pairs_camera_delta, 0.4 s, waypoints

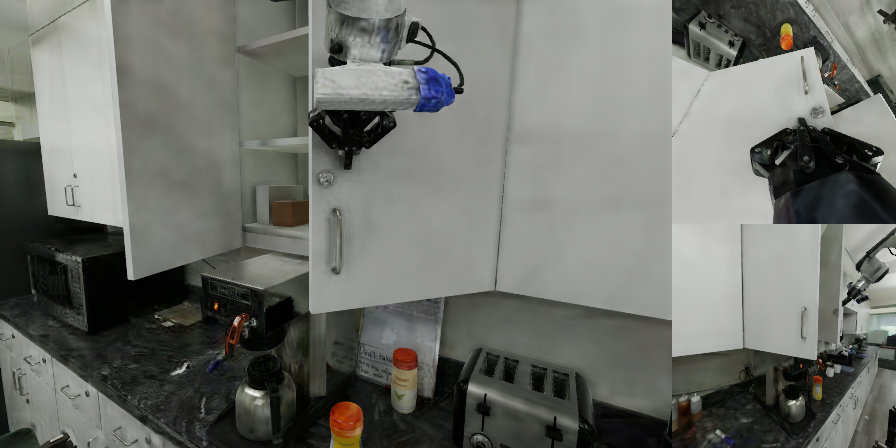R 19 -102 529, -6 64 76, -100 1 -9, 0. Camera 688, 1 -99 -14

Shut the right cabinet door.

position x=-38 y=-19 z=+136 rotation rx=-0.9 ry=+6.9 rz=+1.4
